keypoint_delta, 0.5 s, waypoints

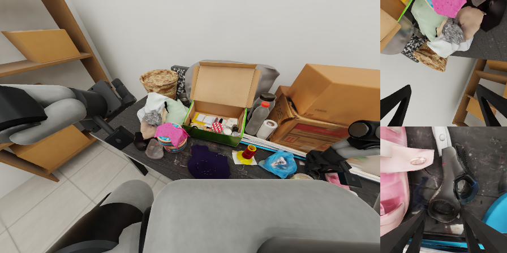R 561 492 200, -2 99 -10, -97 1 24, 51. L -206 184 262, 0 61 79, -82 46 -35, 89. Base. Camera 508, -1 71 70, 100 1 0

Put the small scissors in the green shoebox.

R499500500453500512551500488 L500500500496504498503499502
